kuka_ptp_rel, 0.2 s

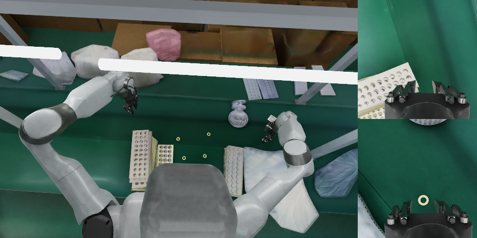R joints 19 36 -102 39 50 -14 -55, 488 -609 20, 0 0 -100, 76 -64 0, 49. L joints 119 56 -73 -81 145 -8 -70, 542 226 309, 0 0 -100, 94 -35 0, 37. Camera 28 -21 1280, 43 0 -90, 1 -100 1

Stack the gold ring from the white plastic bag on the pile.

R: PTP_REL {A1 -0.73, A2 0.49, A3 0.12, A4 -0.97, A5 0.33, A6 0.42, A7 -0.16}
R: GRIP(32.3)
L: GRIP(37.2)
